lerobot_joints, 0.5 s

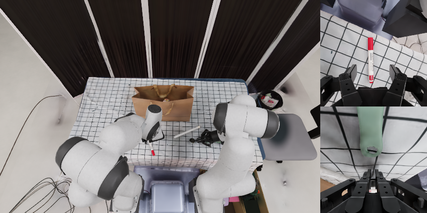R joints 9 21 -26 -152 68 119 -38, 310 -217 26, -4 76 -65, -100 -5 0, 7. L joints -15 -15 -13 -165 -5 138 89, 264 114 116, -19 10 -98, -37 92 16, 60. Camera -95 27 1182, 50 3 -86, 4 -100 -1
{"right_j1.pos": 9.1, "right_j2.pos": 20.8, "right_j3.pos": -26.5, "right_j4.pos": -151.9, "right_j5.pos": 67.8, "right_j6.pos": 118.6, "right_j7.pos": -38.1, "right_grip.pos": 8, "left_j1.pos": -15.3, "left_j2.pos": -14.5, "left_j3.pos": -12.9, "left_j4.pos": -164.6, "left_j5.pos": -5.2, "left_j6.pos": 138.1, "left_j7.pos": 88.9, "left_grip.pos": 71}

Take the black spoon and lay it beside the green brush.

{"right_j1.pos": 8.9, "right_j2.pos": 21.3, "right_j3.pos": -26.2, "right_j4.pos": -151.6, "right_j5.pos": 68.1, "right_j6.pos": 118.5, "right_j7.pos": -38.3, "right_grip.pos": 5, "left_j1.pos": -15.3, "left_j2.pos": -14.0, "left_j3.pos": -12.9, "left_j4.pos": -164.6, "left_j5.pos": -5.1, "left_j6.pos": 138.7, "left_j7.pos": 88.9, "left_grip.pos": 70}
